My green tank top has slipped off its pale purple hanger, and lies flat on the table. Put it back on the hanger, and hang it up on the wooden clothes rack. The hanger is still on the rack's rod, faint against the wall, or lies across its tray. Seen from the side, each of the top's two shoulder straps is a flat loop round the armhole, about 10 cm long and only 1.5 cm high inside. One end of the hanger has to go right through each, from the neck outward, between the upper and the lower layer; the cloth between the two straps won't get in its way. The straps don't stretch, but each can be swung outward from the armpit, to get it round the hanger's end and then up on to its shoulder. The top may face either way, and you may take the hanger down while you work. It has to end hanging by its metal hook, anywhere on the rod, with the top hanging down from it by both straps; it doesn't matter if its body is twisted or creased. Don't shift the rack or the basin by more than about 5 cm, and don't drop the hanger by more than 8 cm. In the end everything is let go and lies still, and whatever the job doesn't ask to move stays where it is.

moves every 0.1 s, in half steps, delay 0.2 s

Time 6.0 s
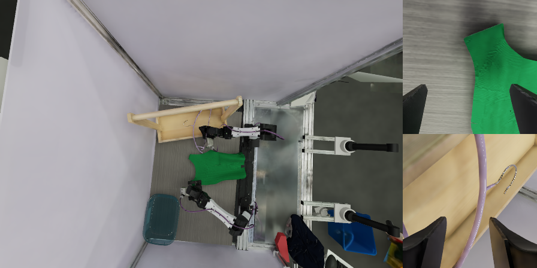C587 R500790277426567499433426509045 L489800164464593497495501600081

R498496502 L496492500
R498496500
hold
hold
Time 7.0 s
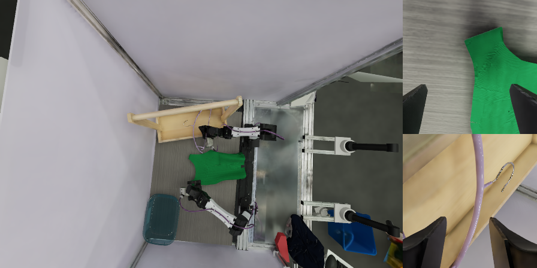C587 R500790278425566500434425508045 L488798164462592495494503600081

R436518505496492506500 L473538514
R432494497497490514500 L475528510
R429482493495490518500 L475520512505498508500
R439482495495492514500 L475514510505498508500
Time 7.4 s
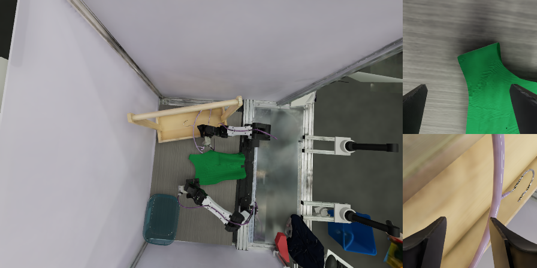C587 R496798280427569500431428509045 L485804166465593494494504600081

R449486494495492512500 L479514508505500508500
R453486493497492510500 L484514505504500506500
R457490493497492510500 L486516503
R459492493497494508500 L490518501
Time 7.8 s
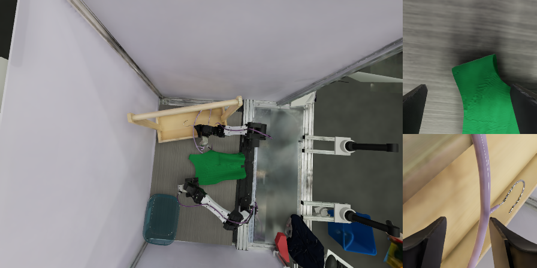C587 R490799280425566498434425508045 L484807167464593495493503600081

R461492493497494508500 L494524498
R459490493497494508500 L498528496
R463488493497494510500 L502526496
R469486492497494508500 L504524494
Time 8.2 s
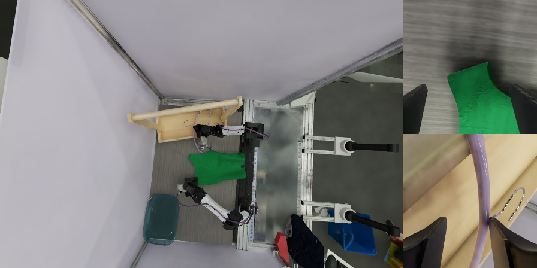C587 R488801280424565497435425508045 L482807168461592496493502600081

R473482492497494508500 L505522492
R477482492496494506500 L507522491
R477484494496496506500 L507520491
R479484494496496506500 L507520491
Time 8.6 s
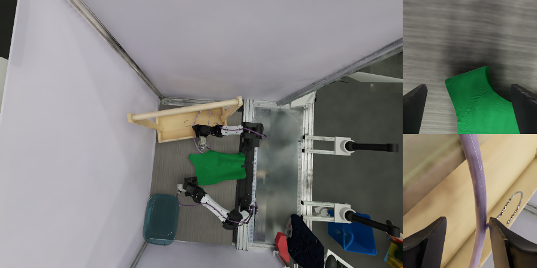C587 R486801280424564496436424507045 L481808168461592496493501600081

R482486495496496504500 L506516494
R488492497 L502508498
R494498498
hold
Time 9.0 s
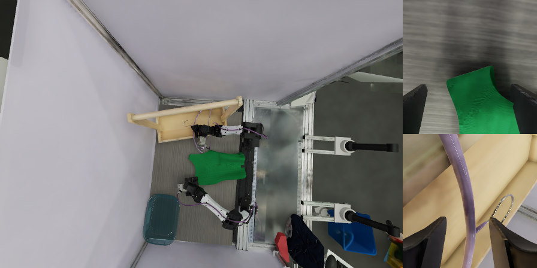C587 R484799279422562494438422507045 L482810168462592496493502600081

R504506500
R504504500
R504504500
R504504500
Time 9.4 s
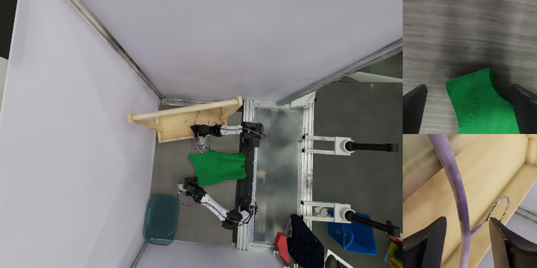C587 R483799279422562493438422507045 L482811168461592496493502600081

R504504500
R504504500
R504504500
R504504500
R504502502
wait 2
R502500500502500500460 L502500498498500500460
R500500500502500500460 L502500498498500500460
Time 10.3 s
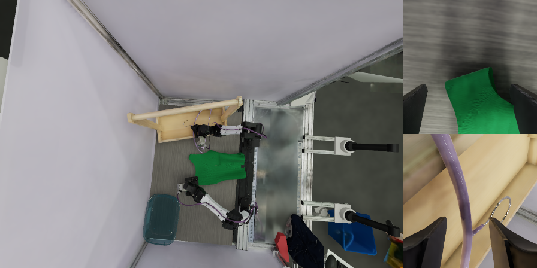C587 R483799279422562493437423508045 L482811168462592496494501600081

R500500500502502500467 L500500498498500500460
R500500502500502502490 L500500498498500500460
R500500504500502500490 L500498498498500500460
R500500502500502500490 L500498498498500500461
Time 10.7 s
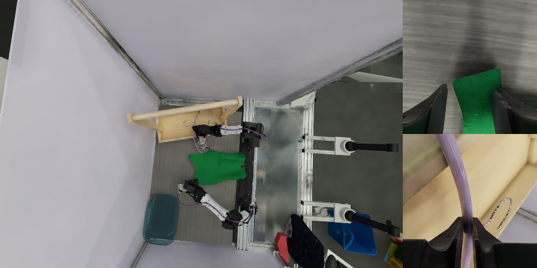C587 R483799279422563494437423507010 L482811168462592496494501600040

L500498498498500500461
hold
hold
hold
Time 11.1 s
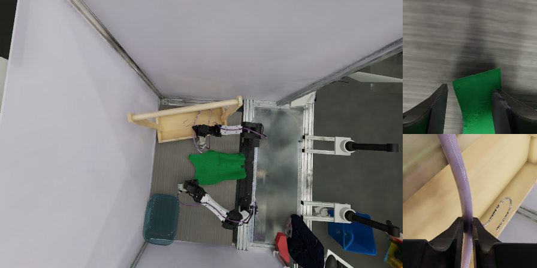C587 R483799279422563494437423507010 L482811168462592496494501600039

hold
R500484500 L501498484500484500490
R500470500 L502498472500468500490
R500456496 L505500460500454500490
R499442492 L508498451500442500490
R496430478498496504490 L512498449500438502490
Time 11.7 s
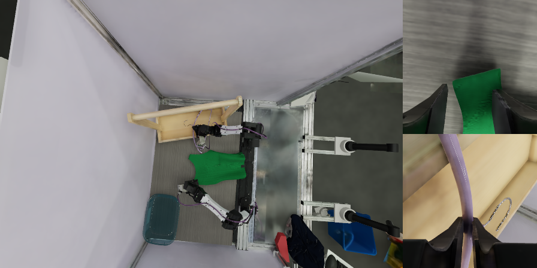C587 R484800280423564495436423507010 L483811166463592494489502599039

R493424466500492506490 L516494449500436502490
R494426444500488504491 L520492450500436504490
R495432428500484502490 L523486454502434504490
R496434420500484500490 L528486452500434504490
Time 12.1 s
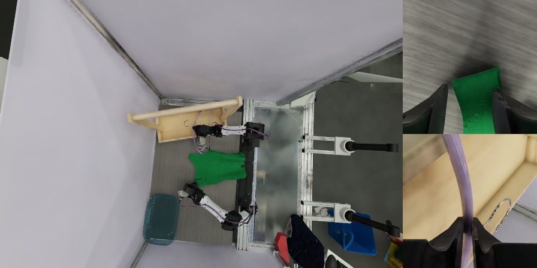C587 R484794277424565493435424507010 L484812160467593483465504593039

R498436418500484500490 L530484452500432504490
R500436420500484500490 L534484449500432504490
R500436420500484500490 L538484449500432504490
R502436420500484500490 L542484451498432504490
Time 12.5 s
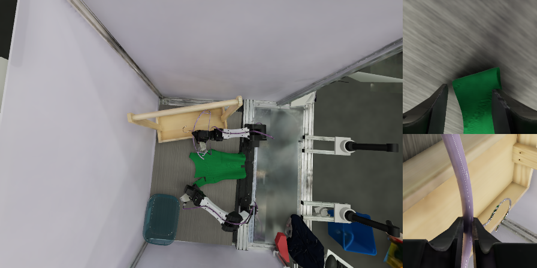C587 R483788266426566486433426501010 L486813155471593476441503581039

R502436420500486500490 L547484454498432502490
R502438426500486502490 L547484460498436502490
R503440436500488502490 L546484466498442502490
R502444448500490502490 L542482471498450502490
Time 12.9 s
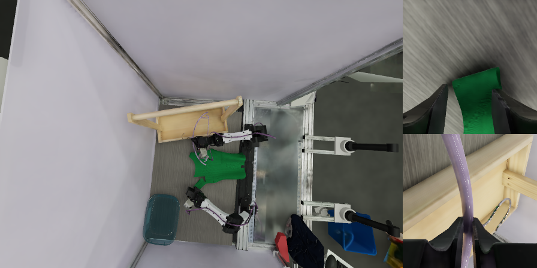C587 R483783253429568480432427496010 L490813150478592468421502561039

R501452466500494504490 L532482476500464502490
R502456470500496504490 L530482478500468500490
R502462474500496504490 L527482480500472500490
R500460472500494504490 L527482482500474500490
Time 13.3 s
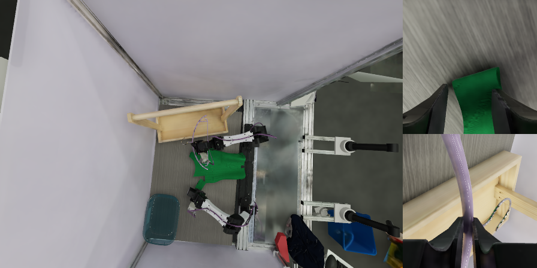C587 R483779246431569476431428492010 L494813147485592464410502544039

R498458472500494506490 L525482484500476502490
R496460474500494506490 L525482484500478502490
R498464474500496504490 L523482484500478502490
R498464474500496504490 L523482484500480500490
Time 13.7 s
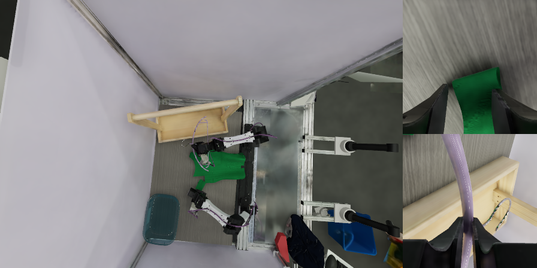C587 R484778242432569475431429491010 L496813146488592463407503536039

R496466476498496504490 L521482486500482500490
R497472484 L519482489500484500490
R497478490 L515482489500488502490
R497480490 L513482491500490502490
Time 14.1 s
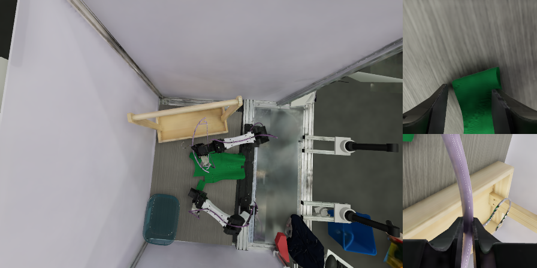C587 R484776240432569474431429489010 L497813145490592462405503531039

R495478490 L513482491500492502490
R495478490 L511482491500492502490
R495480492 L509482491500494502490
R498486494 L506484494
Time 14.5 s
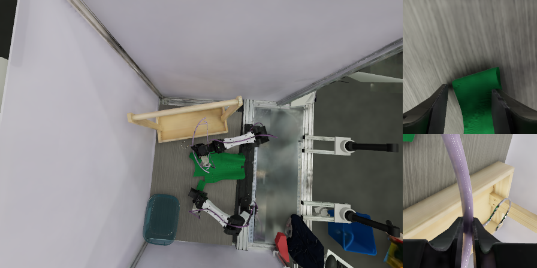C587 R484775240433569474431429490010 L498812145491592462404503528039

R502492496 L502490496
R502494498
R500494498
R500494500 L498504500
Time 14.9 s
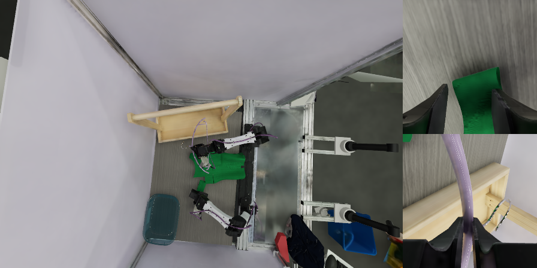C587 R483774239432568474431428489010 L499810144492592461403502526039

R500494500
R500494500
R500496500 L496502502
R500496500 L496502502
R500496500 L496502502
R500496500 L496502502
R500496500 L496502502
L496502502
L496502502
L496502502
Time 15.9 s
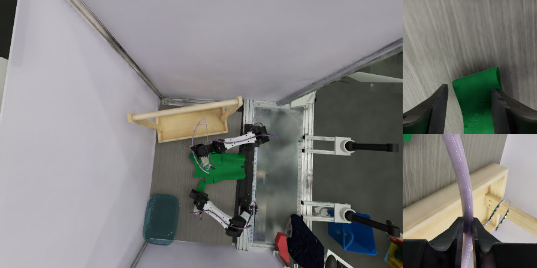C587 R483773239432568473432428489010 L499810144492592461403502526039

hold
hold
hold
hold
hold
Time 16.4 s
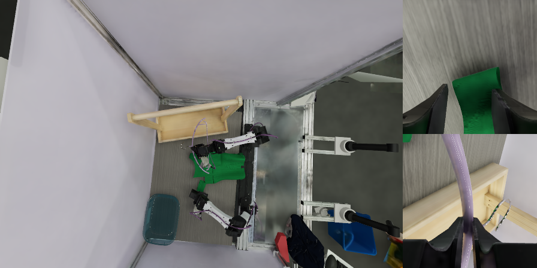C587 R483773239432568473432428489010 L499810144492592462403502526039

R498502470500494498490 L500500500500500498540
R497504440500488496490 L500498500500500498540
R495506412498484494490 L500496500500500500540
R497514428497488492490 L500496500500500500516
R497536434499490486490 L500484496500500498511
R499548436501490482490 L500474494500500498508
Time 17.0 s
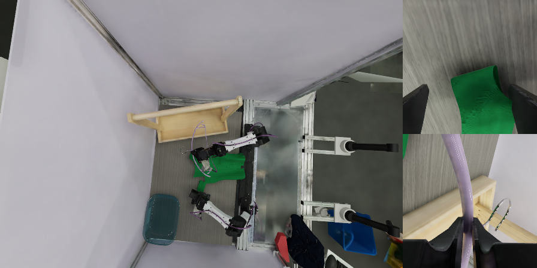C587 R483768227432565466436425485010 L499810144491592462403502526081

R498544418501486482490 L499462490
R499540430499488484490 L499464490
R501538430499488484490 L498452480504500498500
R501540430499488482490 L496440472508500497500
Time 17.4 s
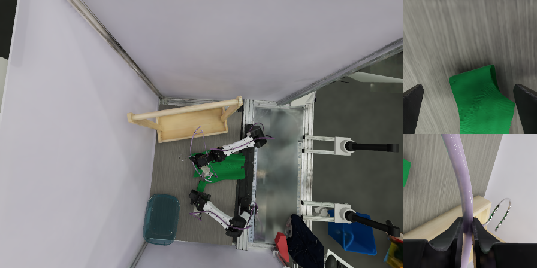C587 R482770218436567463435427482010 L498809144492592462403502525088

R500540416499486482490 L491424467512498497500
R503542430499488484490 L492430477512500499500
R507546429501486482490 L490438477520498497500
R505546427501486482490 L492452475525498492500
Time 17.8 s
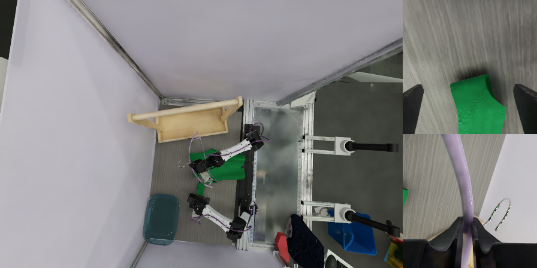C587 R481769207440567457435428478010 L496804139493592462403501522088

R500542414501484482490 L486456469533496489500
R503544430501488482490 L488462475527498492500
R509556429501488482490 L486464479531498492500
R507564431501490482490 L487468483535500491500
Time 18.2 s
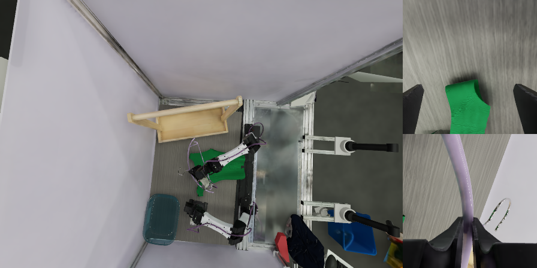C587 R480770195445568452435429474010 L492798132494595470402500518088

R502566422501490482490 L480466479539500491500
R502580416503492484490 L476470468541496489500
R506592419503494486490 L477480466541496485500
R505598427503498486490 L480486473543498485500
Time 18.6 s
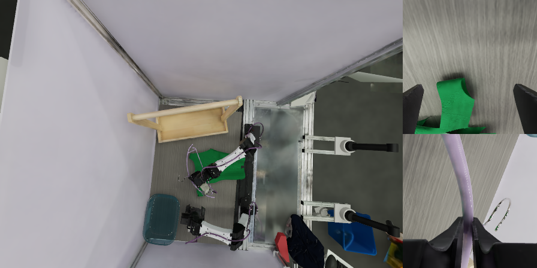C587 R480772184449569448435430471010 L487792126494598482401497513088

R499600430503502490490 L482484479545500485500
R489592429502504494490 L482478479545500487500
R485586429502506498490 L482474479545498487500
R485582435502506498490 L496482494537500487500
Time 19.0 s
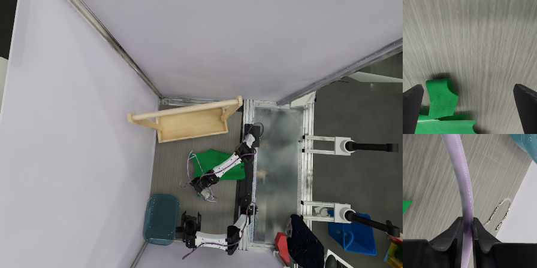C587 R482783172455572447432434468010 L480789117498600498400498507088

R484576445502506498490 L511492511527504488500
R485570459502506498490 L522498526519506489500
R486564469502506498490 L518496531515508491500
R486558477502506498490 L512496527514506495500
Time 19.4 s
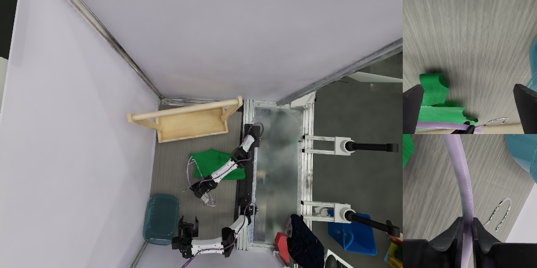C587 R481793160456572446432434467010 L477787111500600509400500503088

R487554481502506498490 L508498525512506495500
R489552483502506498490 L504498522510504497500
R491550487504506498490 L501500516508504497500
R491550489504504498490 L501502508
